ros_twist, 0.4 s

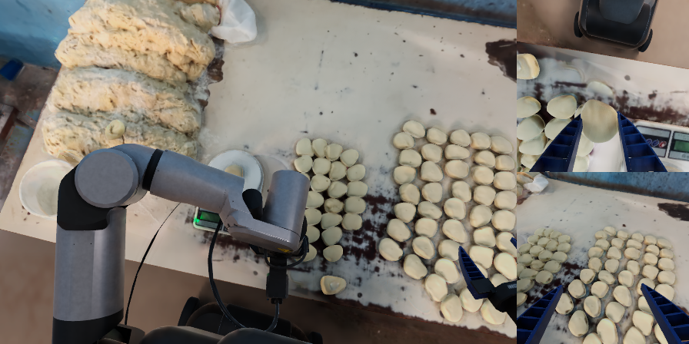R 341 -408 212, 76 32 -57, 39 -92 0, 102. L 243 -12 83, -18 -4 -98, -23 97 0, 42. Camera 191 19 892, 28 7 -96, 24 -97 0

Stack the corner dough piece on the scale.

right_twist: {linear: {x: 0.000, y: 0.000, z: 0.000}, angular: {x: 0.00, y: 0.00, z: 0.00}}
right_gripper: {position: 0.102}
left_twist: {linear: {x: 0.044, y: 0.039, z: 0.015}, angular: {x: 0.00, y: 0.00, z: 0.32}}
left_gripper: {position: 0.040}
